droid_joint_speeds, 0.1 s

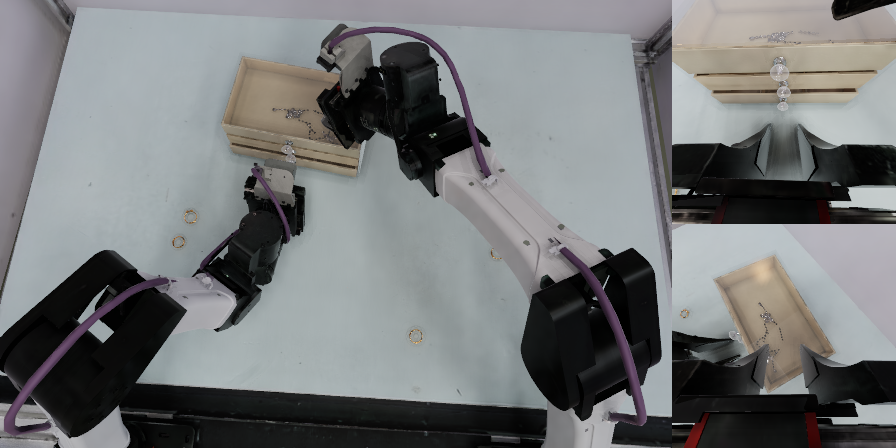R joints 27 128 101 -4 -21 -15, 518 23 124, 54 68 -49, 80 -60 5, 50. L joints -33 119 41 58 -24 -8, 419 104 18, 94 -14 -32, -14 -99 0, 41. Camera 147 1 753, 28 2 -96, 6 -100 0

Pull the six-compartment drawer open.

[0.00, -0.01, -0.03, 0.03, 0.00, 0.00, 0.43, 0.01, 0.10, 0.20, -0.09, 0.02, 0.01, 0.54]
